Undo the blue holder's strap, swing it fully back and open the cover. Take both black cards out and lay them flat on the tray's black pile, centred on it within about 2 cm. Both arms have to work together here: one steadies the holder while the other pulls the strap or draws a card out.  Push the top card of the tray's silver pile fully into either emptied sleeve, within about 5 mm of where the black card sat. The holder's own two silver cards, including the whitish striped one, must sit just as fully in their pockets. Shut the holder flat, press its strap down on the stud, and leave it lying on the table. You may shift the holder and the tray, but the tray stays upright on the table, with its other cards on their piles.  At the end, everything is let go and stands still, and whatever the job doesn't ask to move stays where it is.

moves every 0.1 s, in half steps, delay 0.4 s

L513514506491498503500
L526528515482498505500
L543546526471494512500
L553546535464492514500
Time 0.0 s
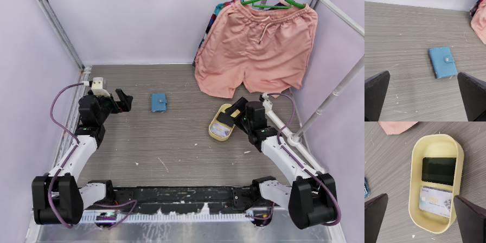C561 R554709376496557582574556464090 L432688388523522595595475483091

L535526530474490514500
L531530530472488513500
L529538529470486513500
L527530528473486511500
L539536528470488513500
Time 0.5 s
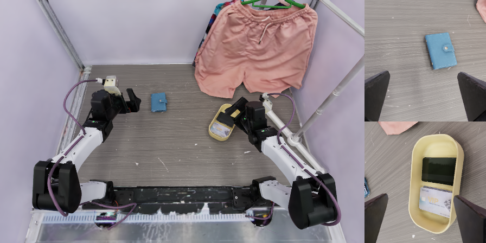C561 R554709376496557582574556464090 L441697391523539589596477486091

L538540525467486514500
L531528525473488511500
L537538524470488513500
L536546522466488516500
L532532521472488513500
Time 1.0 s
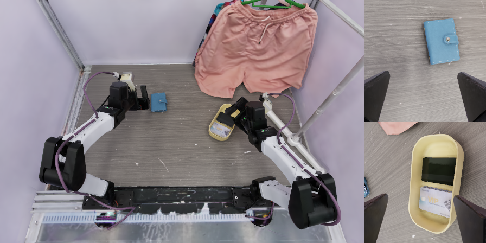C561 R554709376496557582574556464090 L448706396516557581598483493091

L536534519472490513500
L526534508471488512500
L526528515472488513500
L519520511479490510500
L513520502482492509500
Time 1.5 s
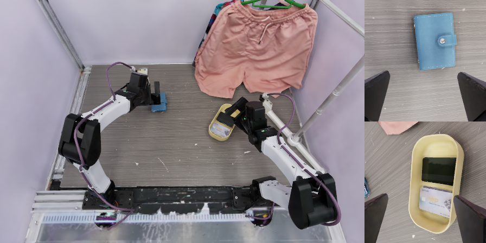C561 R554709376496557582574556464090 L458715402508573568599490499091

L508516498484494509500
L513510506487494508500
L514508507488494507500
L512508503488494507500
L506502502493496507500
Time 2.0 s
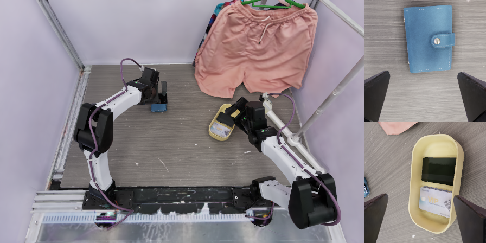C561 R554709376496557582574556464090 L463721404502582557600495504091

L504502501493496507500
L506502502493496507500
L510504507493496507500
L507502504494496506500
L503500499497496505500
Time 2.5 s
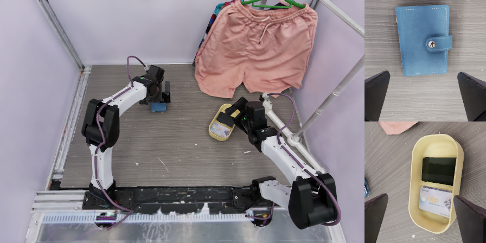C561 R554709376496557582574556464090 L465724406500586551600497505091

L498496499498496506500
L499492502
L499490502
L501490503
L501492503
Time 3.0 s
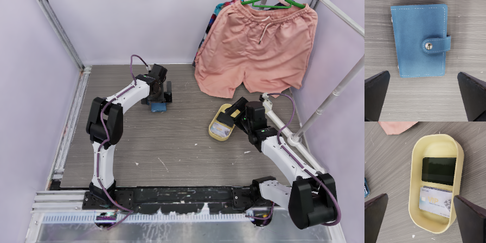C561 R554709376496557582574556464090 L466726406498588548600499506091

hold
hold
L498504499
hold
hold
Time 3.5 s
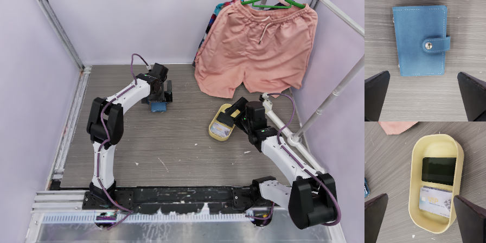C561 R554709376496557582574556464090 L467724407496587548600501507091

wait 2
L500514507501498498500
L500528514499496497500
L499538516
L499542516
L500524514
L501516513505498496500
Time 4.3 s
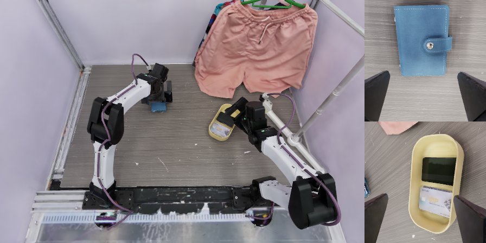C561 R554709376496557582574556464090 L466726406495588547600502508091

L499518509505498496500
L498526506
L494528501
L493532500
L493532500
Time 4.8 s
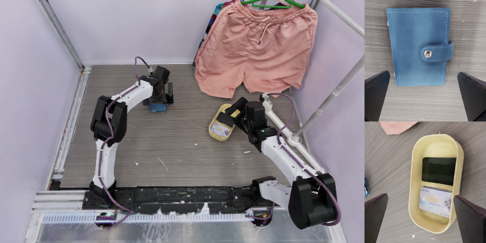C561 R554709376496557582574556464090 L467730408495588548600501508091

L494534498
L494528498
L492522497
L492516497
L494514498
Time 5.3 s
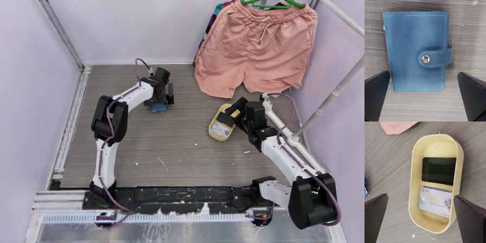C561 R554709376496557582574556464090 L468733409495587548600501509091

L493516496
L493514496
L493512496
L497506498
hold
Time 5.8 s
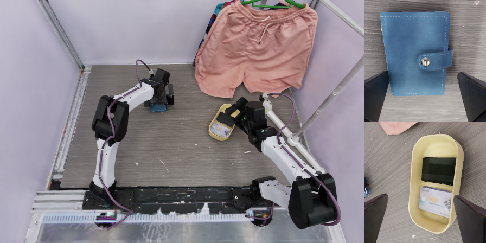C561 R554709376496557582574556464090 L468735409495587548600501509091

hold
hold
L499498502500500500494
L499498502500500500494
L500498500500500500488
